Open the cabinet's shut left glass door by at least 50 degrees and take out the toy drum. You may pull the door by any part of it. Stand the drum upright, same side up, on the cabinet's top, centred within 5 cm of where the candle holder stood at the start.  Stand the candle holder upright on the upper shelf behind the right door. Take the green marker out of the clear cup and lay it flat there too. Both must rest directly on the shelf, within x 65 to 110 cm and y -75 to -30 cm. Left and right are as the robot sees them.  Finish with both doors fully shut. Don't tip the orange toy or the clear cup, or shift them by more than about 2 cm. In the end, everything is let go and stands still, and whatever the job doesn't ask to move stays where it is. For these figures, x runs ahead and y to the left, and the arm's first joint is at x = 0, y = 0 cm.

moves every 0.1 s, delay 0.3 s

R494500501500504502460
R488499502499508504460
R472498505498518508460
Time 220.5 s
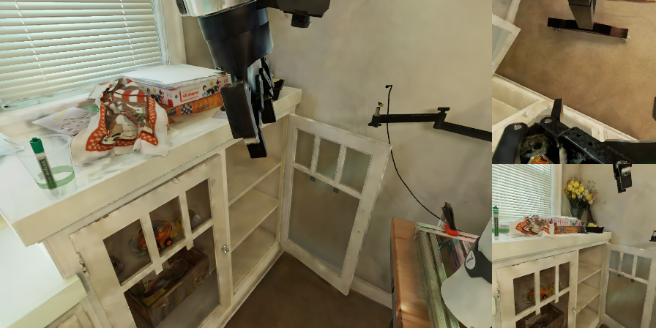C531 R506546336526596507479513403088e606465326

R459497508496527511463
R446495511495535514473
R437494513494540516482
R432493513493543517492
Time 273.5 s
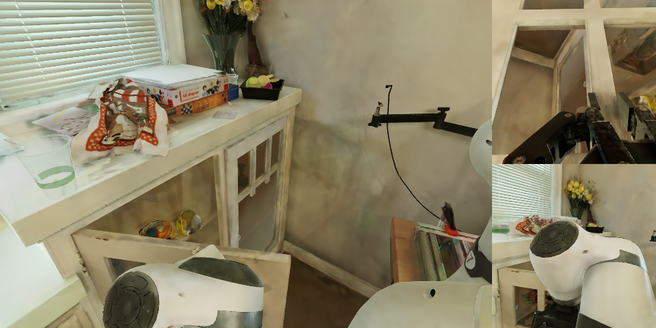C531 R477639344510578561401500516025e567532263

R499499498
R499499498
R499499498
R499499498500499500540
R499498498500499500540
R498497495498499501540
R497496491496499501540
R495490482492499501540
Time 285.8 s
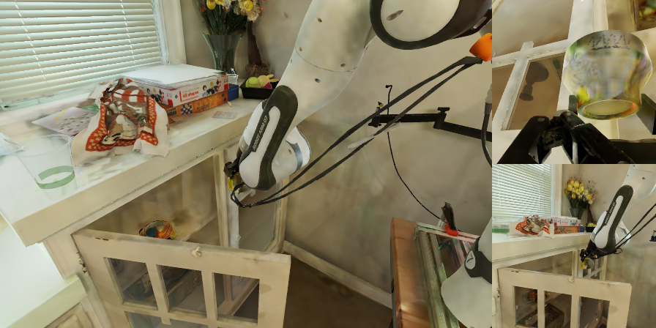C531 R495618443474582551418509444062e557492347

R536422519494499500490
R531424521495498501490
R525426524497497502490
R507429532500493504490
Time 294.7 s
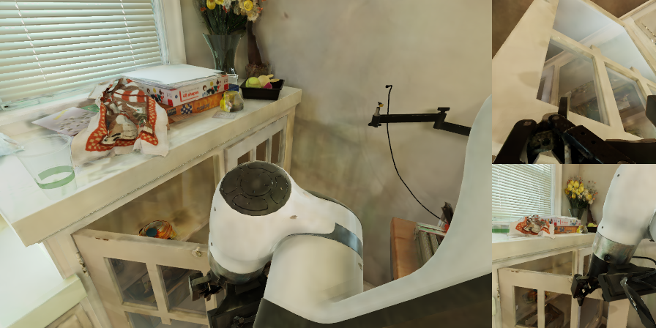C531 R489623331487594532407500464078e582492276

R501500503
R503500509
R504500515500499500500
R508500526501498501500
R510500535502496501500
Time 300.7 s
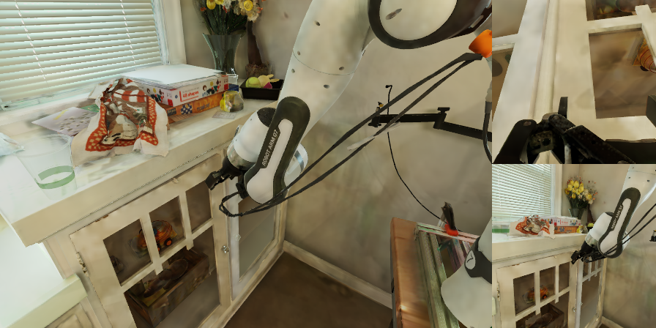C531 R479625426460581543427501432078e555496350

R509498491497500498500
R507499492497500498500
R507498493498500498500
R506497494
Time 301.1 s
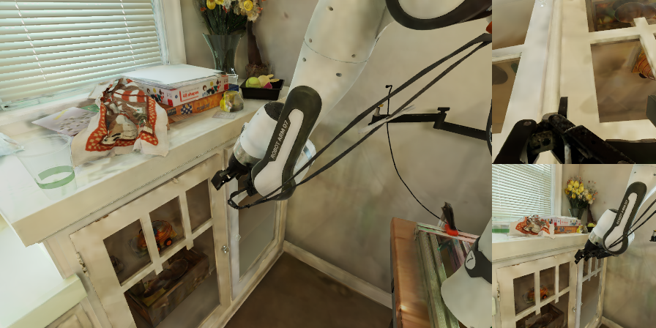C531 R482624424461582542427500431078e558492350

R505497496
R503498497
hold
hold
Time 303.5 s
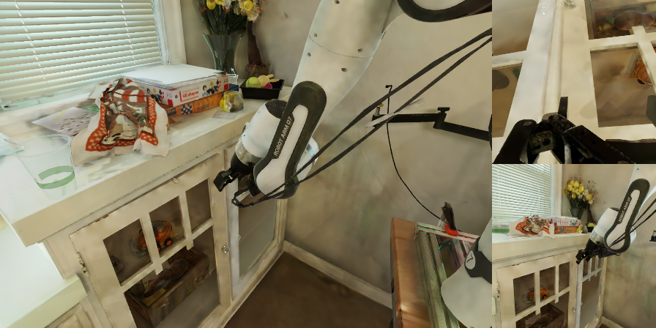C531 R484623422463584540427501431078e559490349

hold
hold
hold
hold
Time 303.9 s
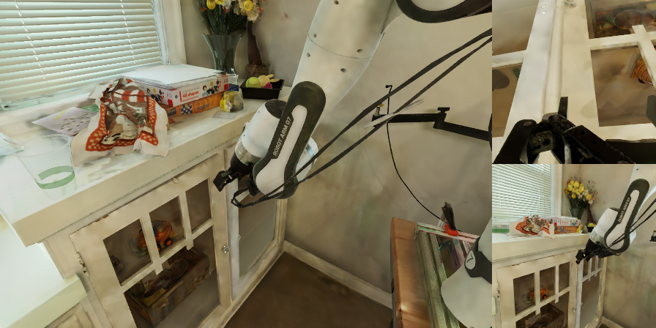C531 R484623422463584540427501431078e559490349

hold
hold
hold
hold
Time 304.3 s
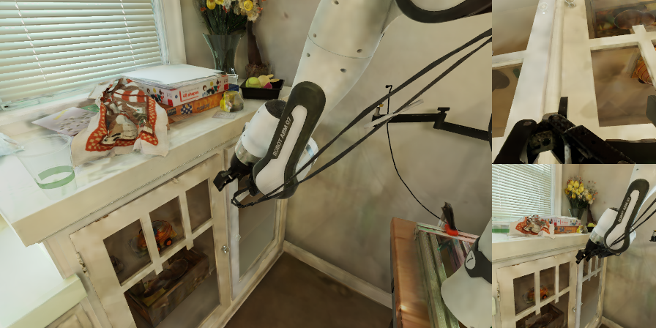C531 R484623422463584540427501431078e559490349

hold
hold
hold
hold
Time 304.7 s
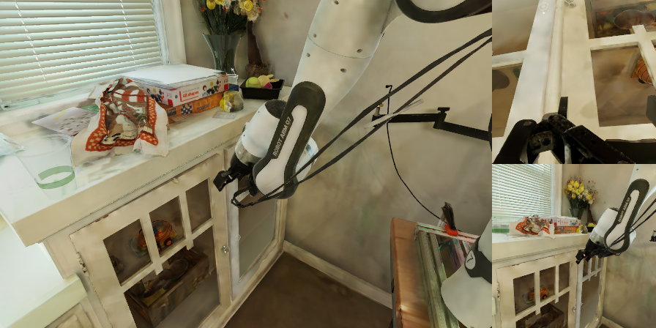C531 R484623422463584540427501431078e559490349

done
